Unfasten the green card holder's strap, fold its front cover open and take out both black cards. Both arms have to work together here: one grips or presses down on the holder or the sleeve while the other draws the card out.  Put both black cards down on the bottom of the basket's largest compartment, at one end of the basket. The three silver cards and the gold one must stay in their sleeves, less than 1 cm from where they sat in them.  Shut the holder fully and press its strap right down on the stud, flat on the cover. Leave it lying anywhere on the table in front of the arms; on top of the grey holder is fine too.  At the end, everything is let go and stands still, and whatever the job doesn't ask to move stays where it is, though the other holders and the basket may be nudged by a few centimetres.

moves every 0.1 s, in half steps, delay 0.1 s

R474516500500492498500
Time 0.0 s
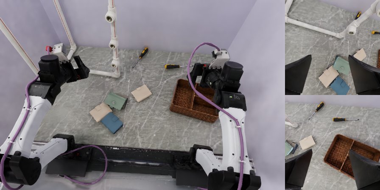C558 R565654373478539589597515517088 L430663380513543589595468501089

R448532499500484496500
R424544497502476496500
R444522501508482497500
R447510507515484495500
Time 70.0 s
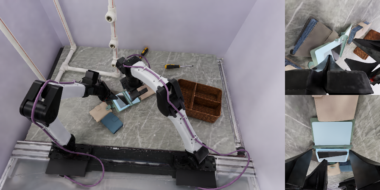C558 R486716382507599510553505415088 L468718377555575538561433542000

R497530494 L506518501
R499528494 L504518500
R499526494 L504516500
R499524494 L502516498
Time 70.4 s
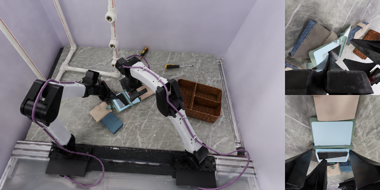C558 R486717382507599510553505415088 L469718377556573538561432541000

R501518492 L498514496
R502510496 L497514494495500506500
R502502498 L495514493493500505500
L495514493493500505500
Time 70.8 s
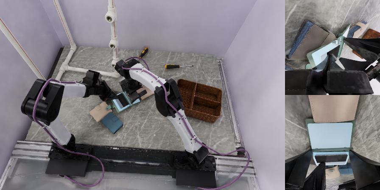C558 R486720381509599509553503415088 L470718378557572538560431540000

L495514493493500505500
L495514493493500505500
L495514493493500505500
L495514493493500505500
R498500498504500498500 L493514493493500505500
R496500496508500497500 L493514493493498505500
R493500493508500497500 L493514493493498507500
R487492493508500499500 L493514493493498507500
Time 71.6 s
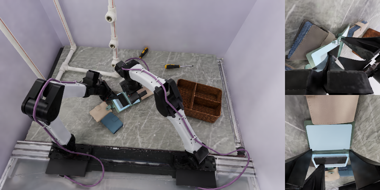C558 R486721380511599510553503415088 L470718378558572538560431540000

R483486492 L493514491493498507500
R477486490 L493514491493498507500
R473486487 L493514491493498507500
R471486485499498506500 L493514491493498507500
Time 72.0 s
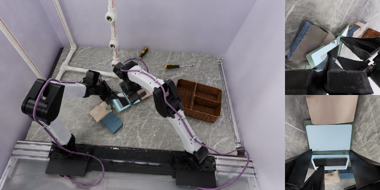C558 R486722380513598512552504415088 L470718378558572538560430540000

R471486485499498508500 L493514493493498507500
R471486485497496508500 L493514493493498507500
R475488486497496508500 L491514493493498507500
R475488486497494508500 L491514493493498507500
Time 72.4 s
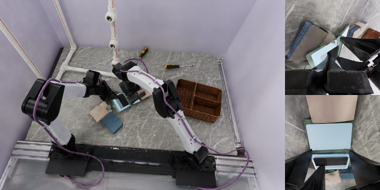C558 R485722380514598514551505414088 L470718378558572538560431540000

R477488486497496508500 L491514493493498507500
R477488488497496508500 L493514493493498507500
R485488492497496506500 L493514493495498508500
R490488499 L491514493495498506500
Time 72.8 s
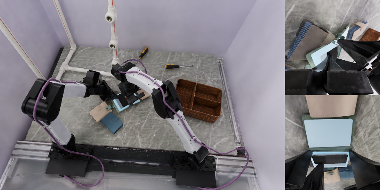C558 R484722379513598513552505415088 L470718378558572538560431540000

R490488499 L491514493495498506500
R492492499 L493512493495498506500
L491514493495498506500
L491514493495498506500
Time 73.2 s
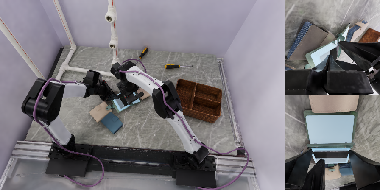C558 R482720378510599513552505415088 L470718378558572538560431540000

L493514491495498506500
L493512493495498506500
R502502500500500498490 L491512493495498506500
R502502500500500498490 L491514493495498506500
R502502502502500500492 L493512493495498506500
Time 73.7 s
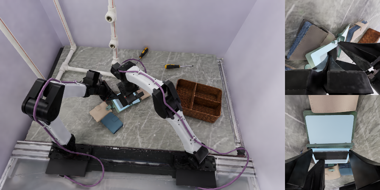C558 R482720378511599512552505415085 L470718378558572538560431540000

R500502502502500500494 L491512493495498506500
R500502500500500500494 L491514493495498506500
R500502500500500500494 L493514493495498506500
R506502505500500500504 L493512493495498506500
R509500507 L491512493495498506500
R511500507 L491512493495498506500
R517500512 L491512493495498506500
R521500514 L493512493495498506500
R523498514 L493512493495498506500
R517498510 L491512493495498506500
